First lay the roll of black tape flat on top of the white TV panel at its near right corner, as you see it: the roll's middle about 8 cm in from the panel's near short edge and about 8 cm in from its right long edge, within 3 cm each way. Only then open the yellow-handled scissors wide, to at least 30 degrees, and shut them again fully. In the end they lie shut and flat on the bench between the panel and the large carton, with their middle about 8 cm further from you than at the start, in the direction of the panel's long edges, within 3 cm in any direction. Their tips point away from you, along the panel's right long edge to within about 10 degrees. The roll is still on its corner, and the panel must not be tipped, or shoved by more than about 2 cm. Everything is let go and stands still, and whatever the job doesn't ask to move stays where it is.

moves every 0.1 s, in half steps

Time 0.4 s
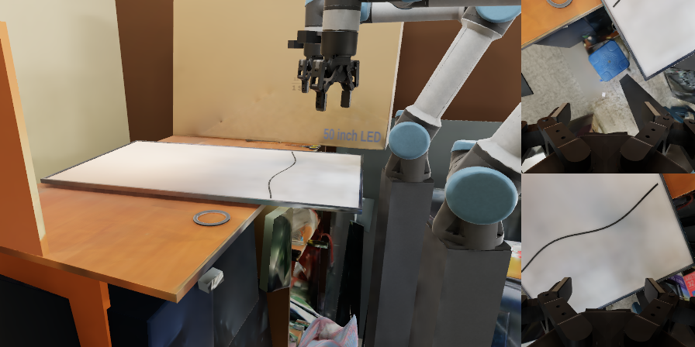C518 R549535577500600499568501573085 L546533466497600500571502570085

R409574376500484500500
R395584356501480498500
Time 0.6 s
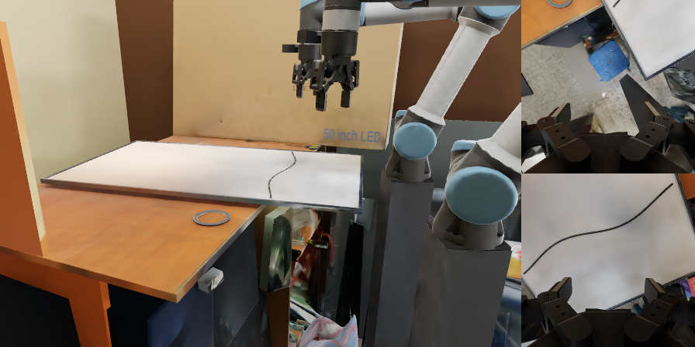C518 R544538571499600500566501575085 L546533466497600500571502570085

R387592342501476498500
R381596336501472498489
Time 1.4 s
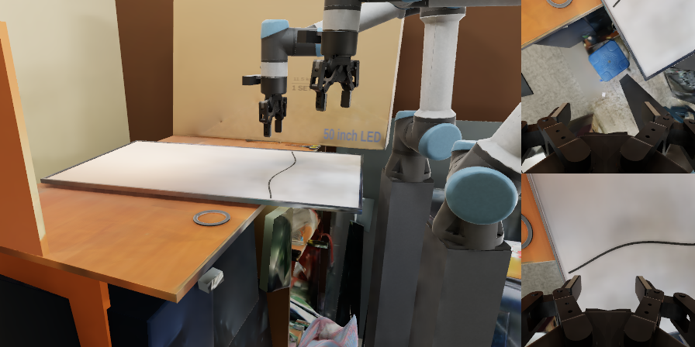C518 R512561530500600500545500589060 L546533466497600500571502570085

R376598330501470498480
R376598330501470498482
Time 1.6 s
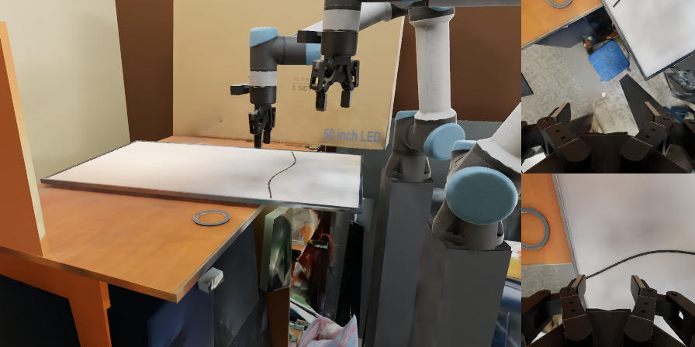C518 R505567520500600500539500592050 L546533466497600500571502570085

R378598331501472498483
R378600331500474500486
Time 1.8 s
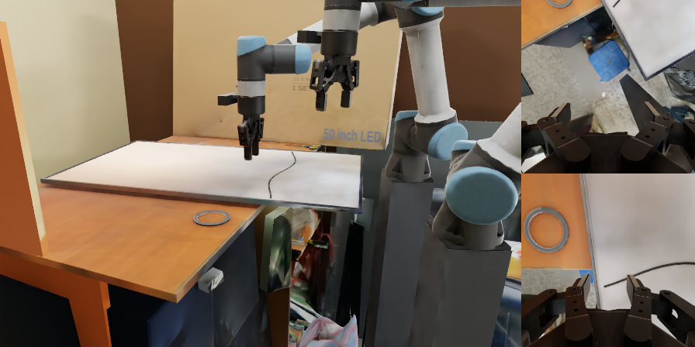C518 R497573510500600500534500594041 L546533466497600500571502570085

R378600331500476500488
R383606336500482500494
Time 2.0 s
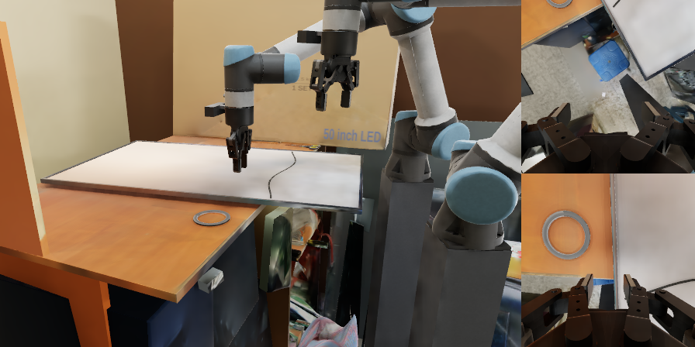C518 R490578500500600500529500596035 L546533466497600500571502570085

R387610342500486500495
R401610362500492500500
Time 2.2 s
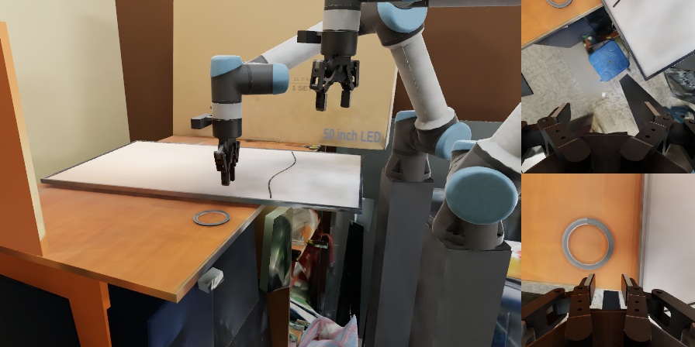C518 R484583493500600500526500597032 L546533466497600500571502570085

R414610380
R434598406
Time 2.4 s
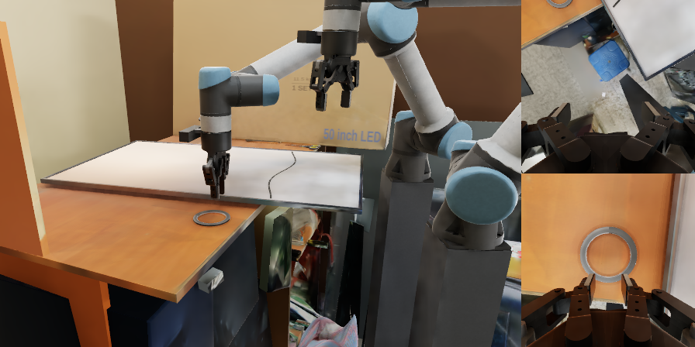C518 R477590483500600499525501597032 L546533466497600500571502570085

R450586427
R465568449
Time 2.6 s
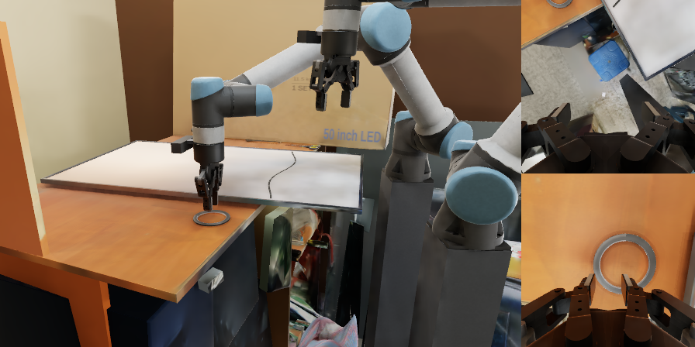C518 R473596478500600499524501597032 L546533466497600500571502570085

R477552464
R487536478
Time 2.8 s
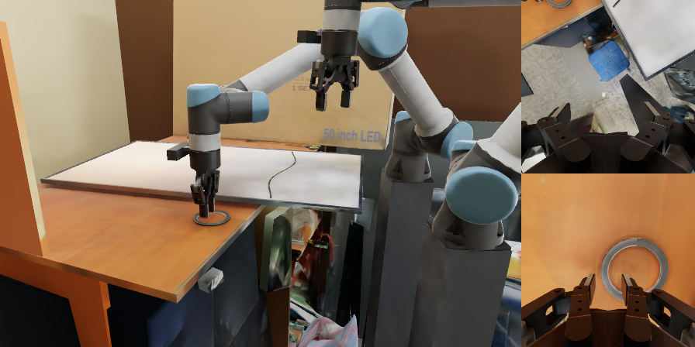C518 R472599476500600499524501597032 L546533466497600500571502570085

R494524487
R498516493
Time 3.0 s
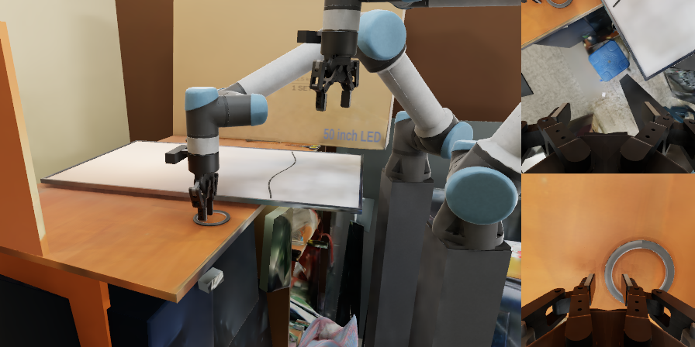C518 R471600475500600499524501597032 L546533466497600500571502570085

R499510496
R501506498
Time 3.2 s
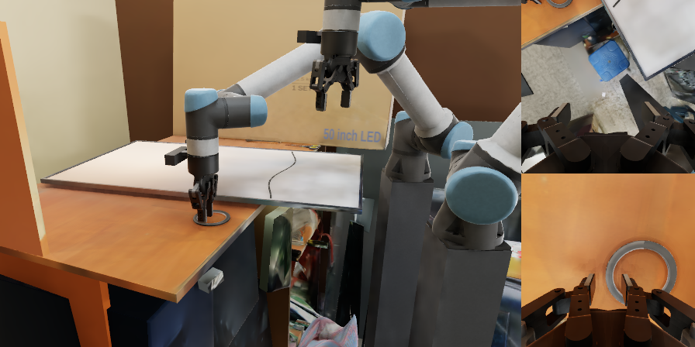C518 R471601475500600500524501597032 L546533466497600500571502570085

hold
hold
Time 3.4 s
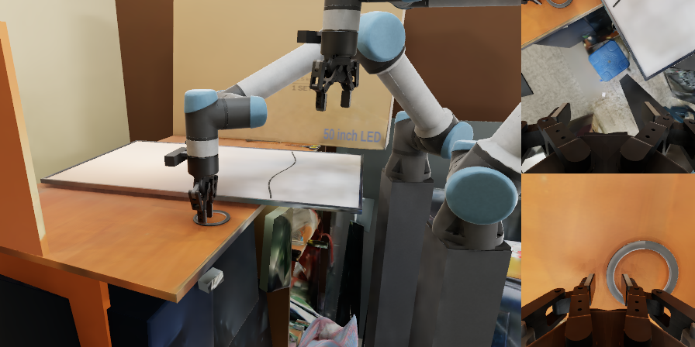C518 R471601475500600500524500597032 L546533466497600500571502570085

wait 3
R499506502
R499512504
R498518506
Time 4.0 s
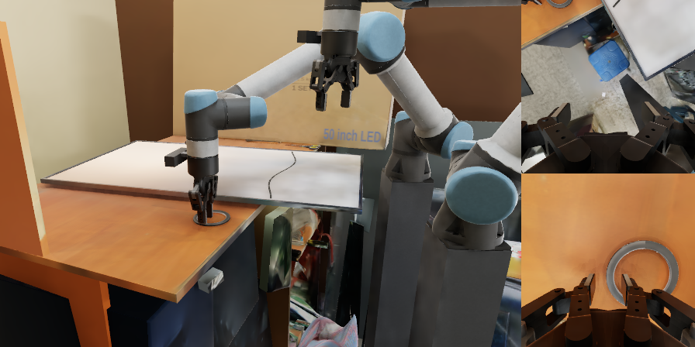C518 R471602475500600500524500597032 L546533466497600500571502570085

R498524506
R498522506
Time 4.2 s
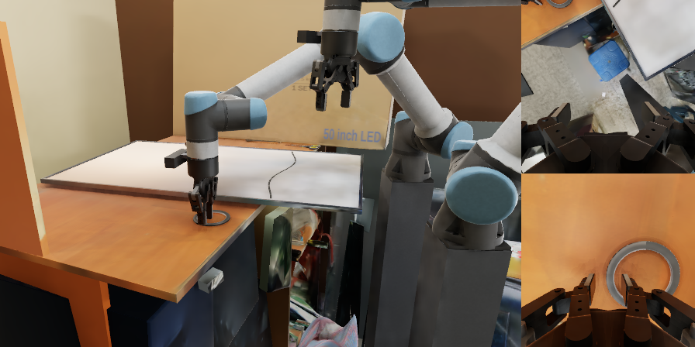C518 R471603475500600500524501597032 L546533466497600500571502570085

R499518504
R499514504501500498492
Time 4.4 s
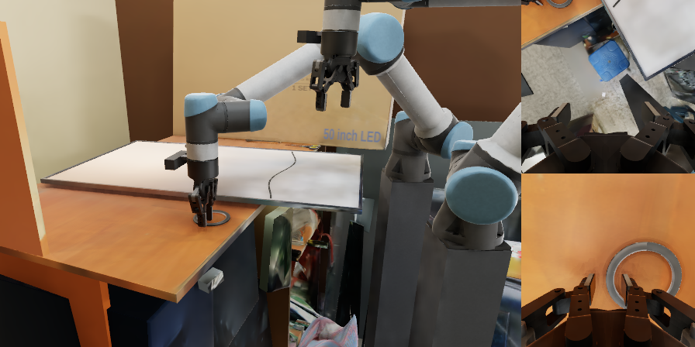C518 R471603475500600500524501597032 L546533466497600500571502570085

R499510504501500498492
R499508504501500498468
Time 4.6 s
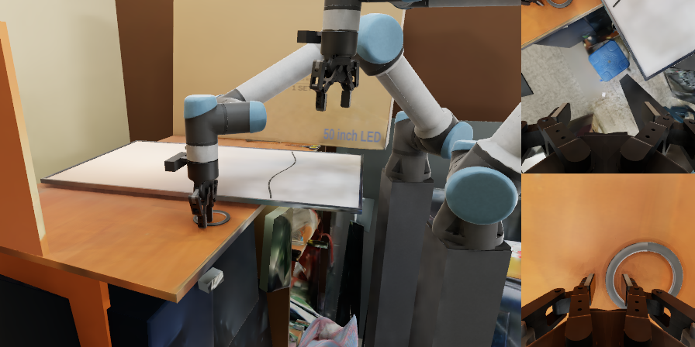C518 R471605475500600500524500597029 L546533466497600500571502570085

R499502504500500500468
R499498502500500500475
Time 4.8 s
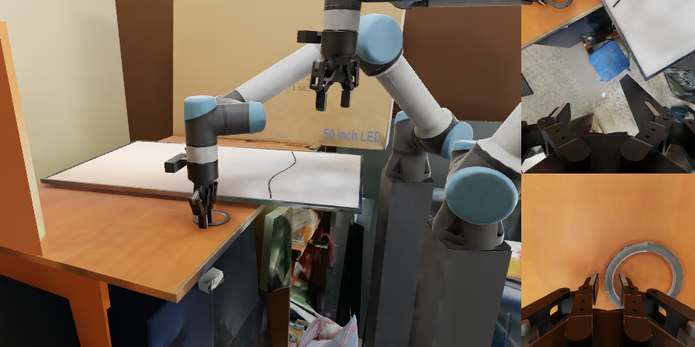C518 R471605475501600500524500597024 L546533466497600500571502570085

R499496502500500500476
R501492498502500501488
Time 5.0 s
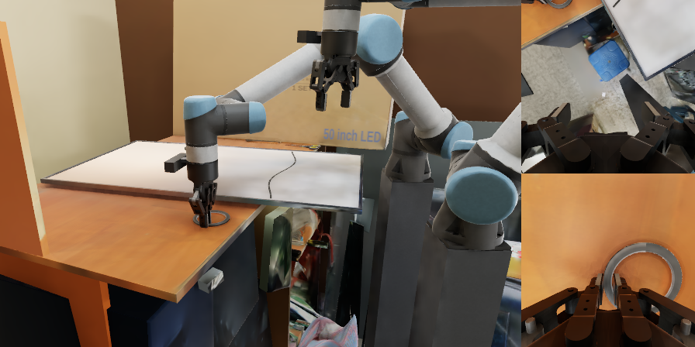C518 R471605475500600500524500597012 L546533466497600500571502570085

R501490498502500501488
R499490497502500501488
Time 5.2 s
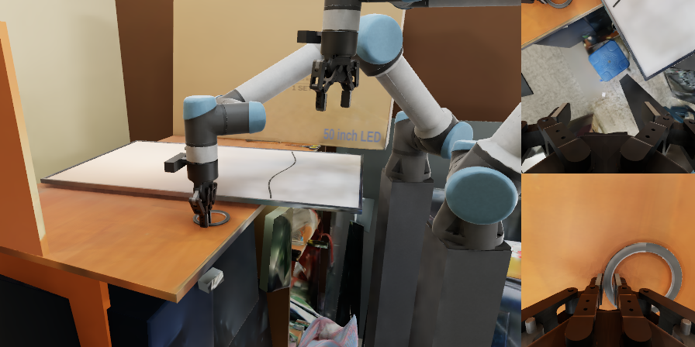C518 R471605475501600500524500597012 L546533466497600500571502570085

R499490496
R499492496
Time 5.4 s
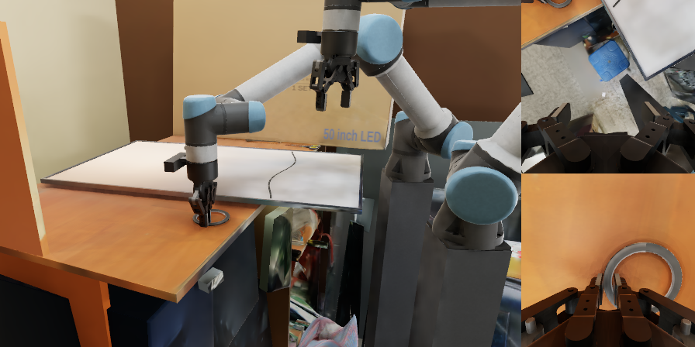C518 R470605475501600500524500597012 L546533466497600500571502570085

R499492496
R501494496
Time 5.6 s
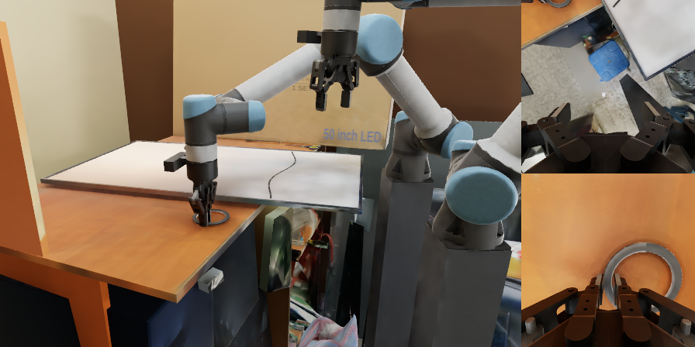C518 R470604475501600500524499597012 L546533466497600500571502570085

R501494496
R501496496
R501496496
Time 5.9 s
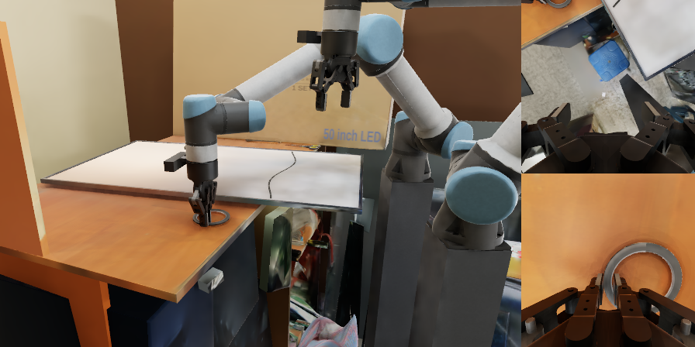C518 R471604475501600501524499597012 L546533466497600500571502570085

R501496498
hold
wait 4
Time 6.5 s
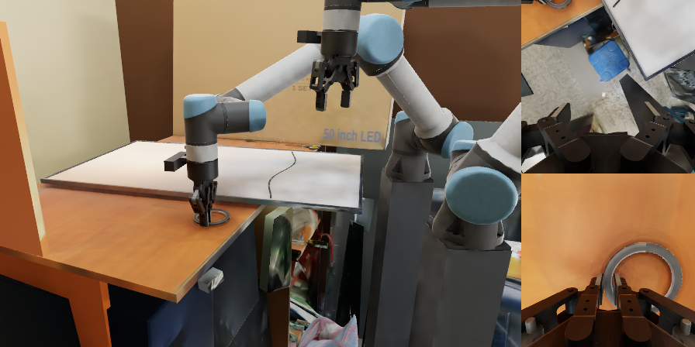C518 R471604474500600501524499597012 L546533466497600500571502570085

hold
hold
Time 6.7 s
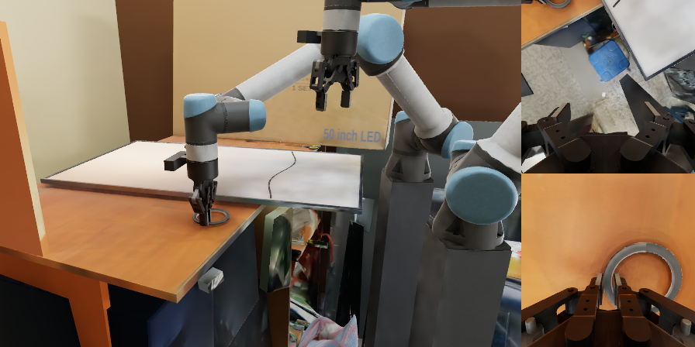C518 R471603474500600500524499597012 L546533466497600500571502570085

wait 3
R500488500
R499474502
R501440503
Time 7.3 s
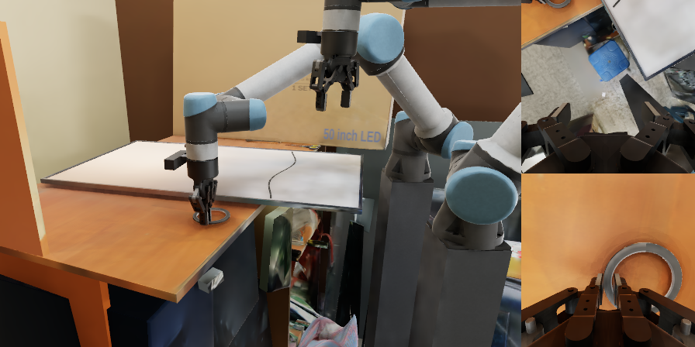C518 R471602475500600501524499597012 L546533466497600500571502570085

R501410503
R512396515
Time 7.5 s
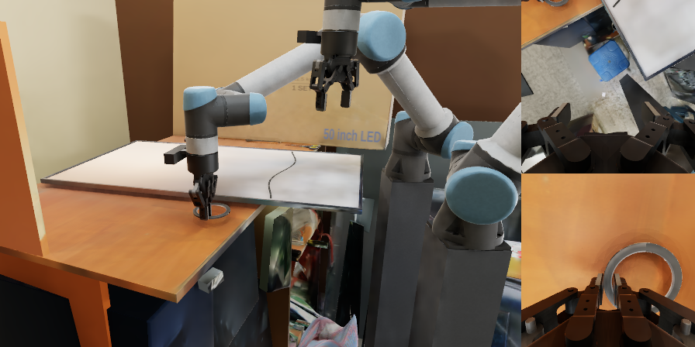C518 R471598475500600501524499597012 L546533466497600500571502570085

R522390527
R548410556
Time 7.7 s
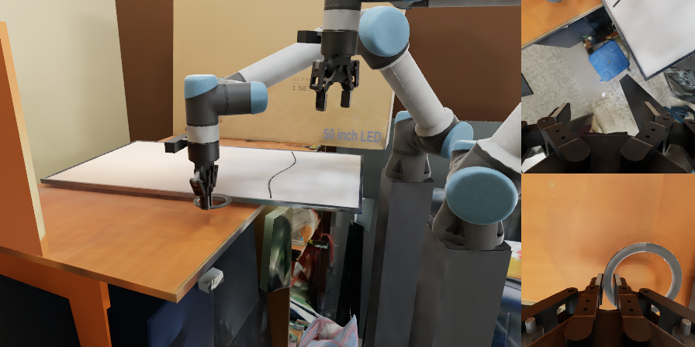C518 R472593475500600501524499597012 L546533466497600500571502570085

R569434580
R598460612
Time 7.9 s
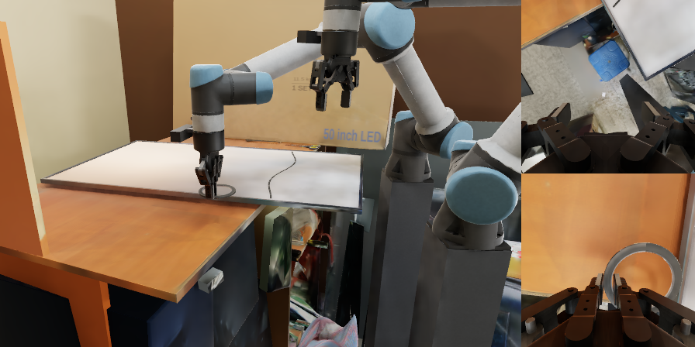C518 R476587480500600500524499597012 L546533466497600500571502570085

R617478634
R633490650
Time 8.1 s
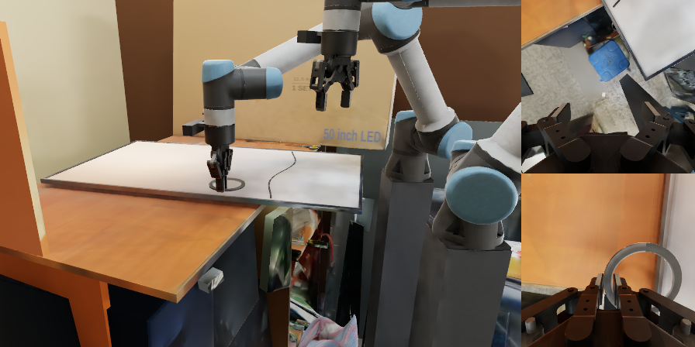C518 R482585488500600500524499597012 L546533466497600500571502570085

R642496660
R649500664
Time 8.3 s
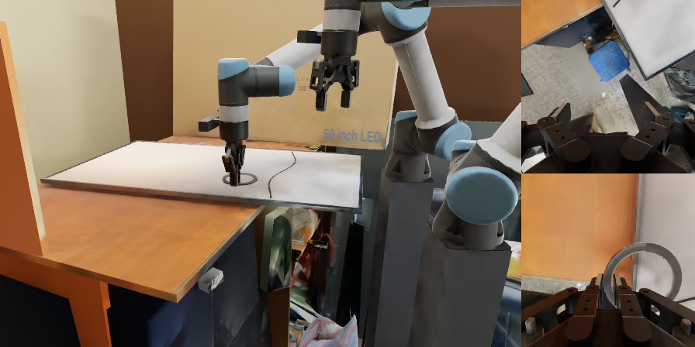C518 R491584497500600500524499597012 L546533466497600500571502570085

R650500667
R652502668
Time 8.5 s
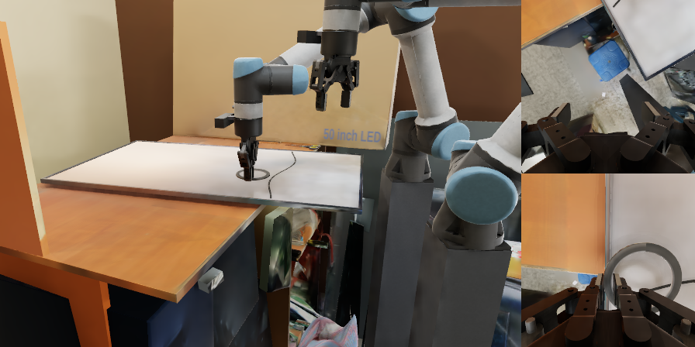C518 R499584508500600500524500597012 L546533466497600500571502570085

R653502666
R653502666
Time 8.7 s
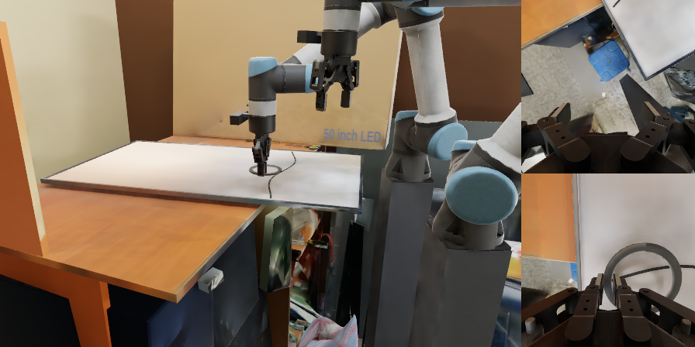C518 R509584518500600500524500597012 L546533466497600500571502570085

R653502666
R651504665
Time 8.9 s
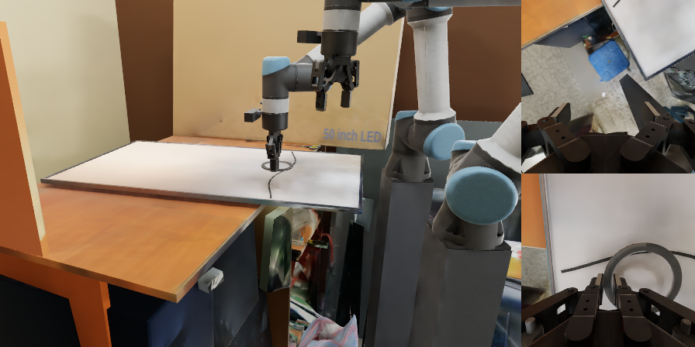C518 R518584528500600500524500597012 L546533466497600500571502570085

R651504665
R651504665
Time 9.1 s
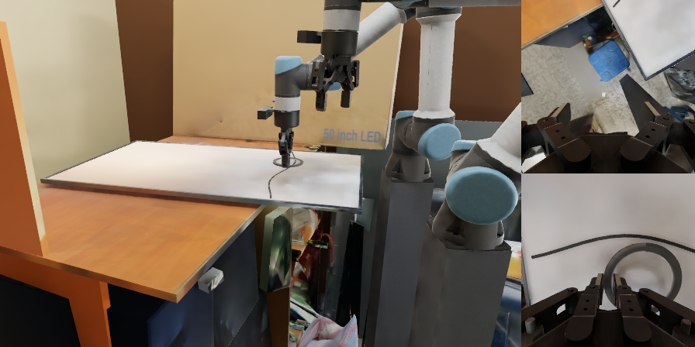C518 R527584538500600500524500597012 L546533466497600500571502570085

R651504665
R651504665
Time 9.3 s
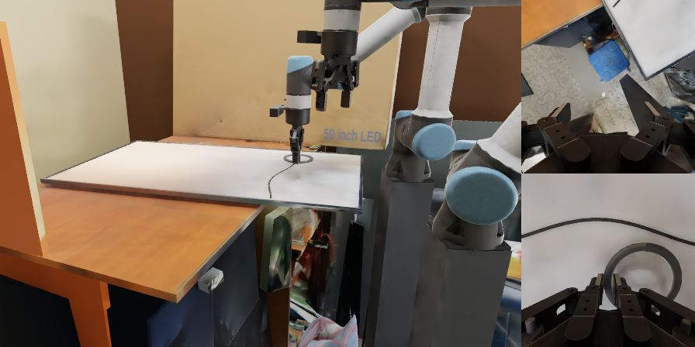C518 R533584546500600500524500597012 L546533466497600500571502570085

R653504666
R653504664
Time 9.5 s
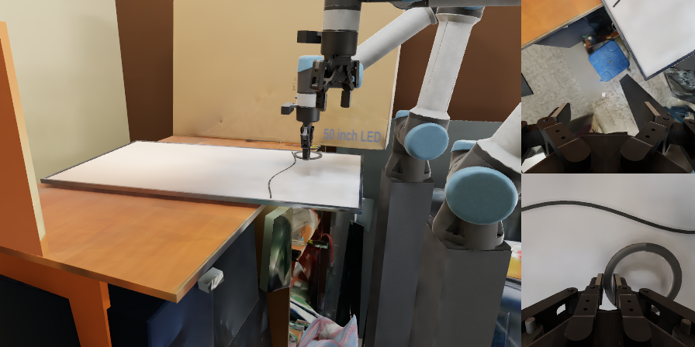C518 R544584559500600500524500597012 L546533466497600500571502570085

R653504664
R652506661
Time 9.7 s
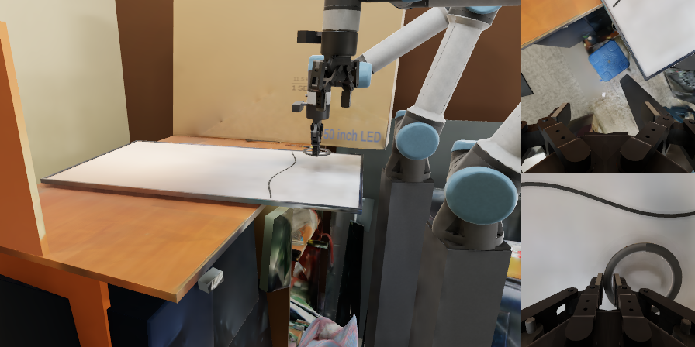C518 R551584566500600501524500597012 L546533466497600500571502570085

R652506661
R644514650
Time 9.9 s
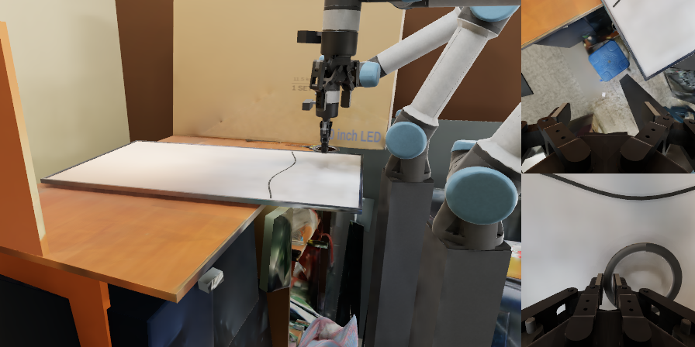C518 R562584579500600501524499597012 L546533466497600500571502570085

R634524640
R609542612
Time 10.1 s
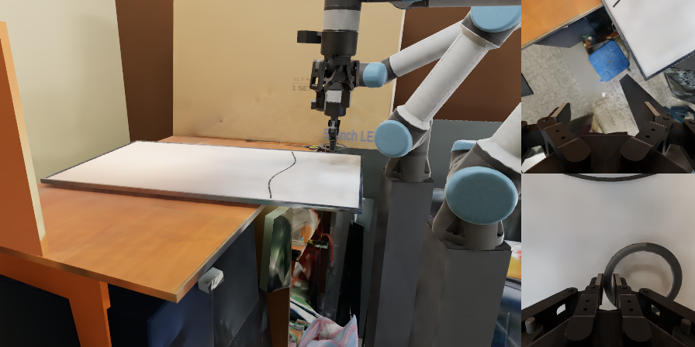C518 R569584586500600501524499597012 L546533466497600500571502570085

R587560589
R558562557
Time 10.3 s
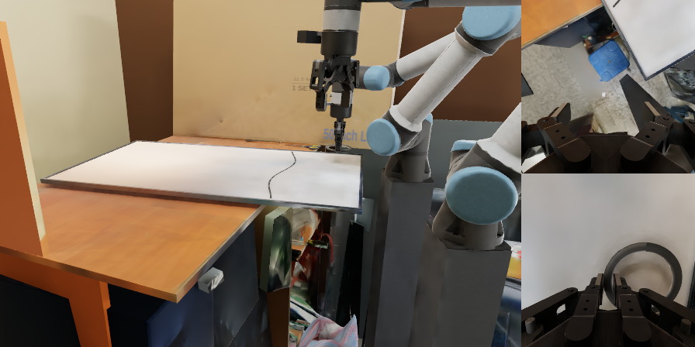C518 R576588594500600501524499597012 L546533466497600500571502570085

R536560534
R521550518
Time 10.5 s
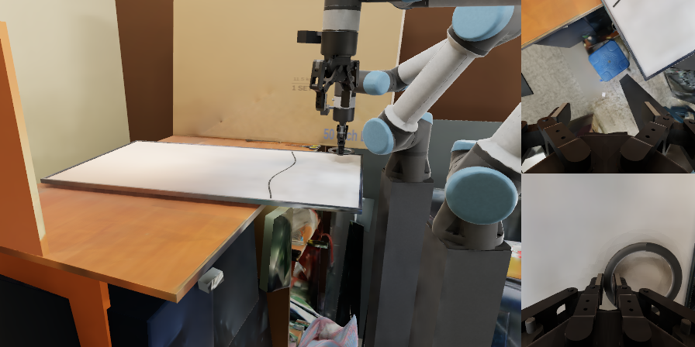C518 R579591597500600501524499597012 L546533466497600500571502570085

R512540509
R505530504498500499515
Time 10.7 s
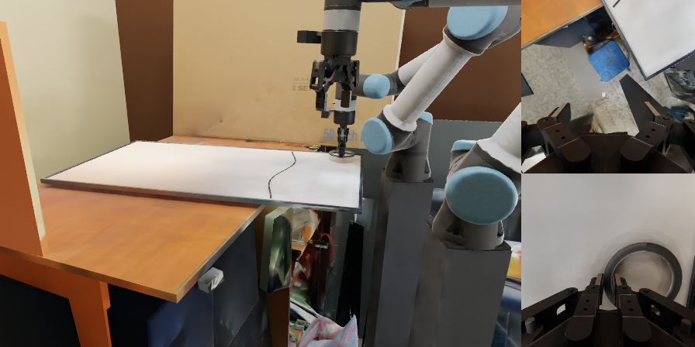C518 R580594597500600501524499597012 L546533466497600500571502570085

R504520501498500499515
R502512501498500499515
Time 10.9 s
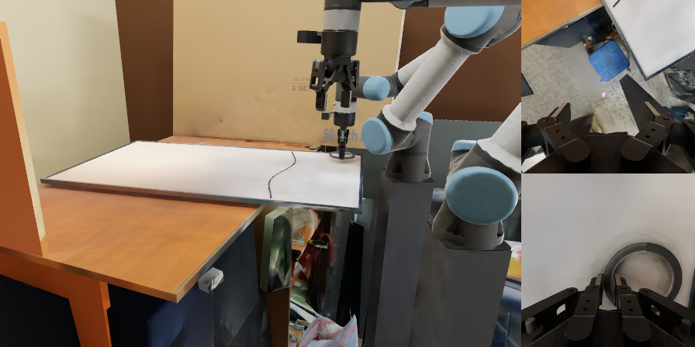C518 R580595598500600501524499597012 L546533466497600500571502570085

R503508499498500499515
R501506498498500499509
